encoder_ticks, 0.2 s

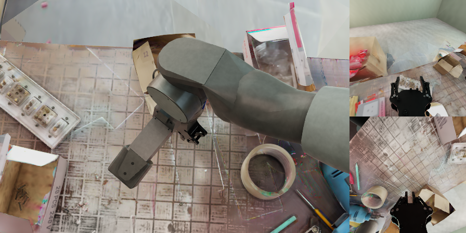R joints 111 11 -123 -89 28 10 62, 404 -10 92, 4 1 -100, 60 80 4, 14. L joints 12 64 -22 -125 -81 54 13, 471 333 212, 80 -23 -56, -26 -96 2, 70. Camera 149 -22 949, 31 3 -95, 9 -100 0
3314,2175,651,1034,2365,2165,2756,14,2186,2778,1799,631,1129,2667,2196,70

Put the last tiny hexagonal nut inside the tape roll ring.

3329,2181,631,971,2381,2198,2719,13,2186,2778,1799,631,1129,2667,2196,70
